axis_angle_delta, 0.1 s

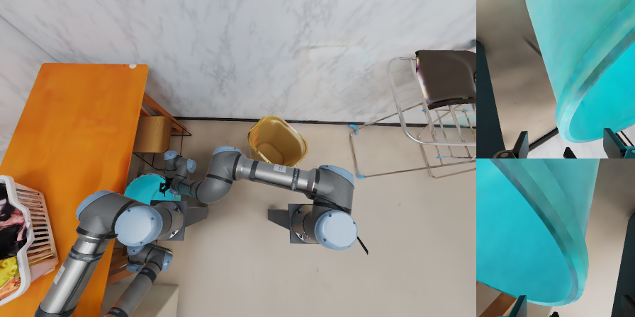R 124 450 340, -74 13 -66, 17 -91 -37, 87. L -16 476 345, 74 -13 -65, 47 80 37, 75. Camera 67 1 1514, 27 0 -96, 2 -100 0

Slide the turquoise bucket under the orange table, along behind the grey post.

right position: 1.1 -0.3 0.8; rotation: 0.28 -0.24 -0.93 0.1; gripper: 8.8
left position: 1.3 -0.1 -1.1; gripper: 7.5
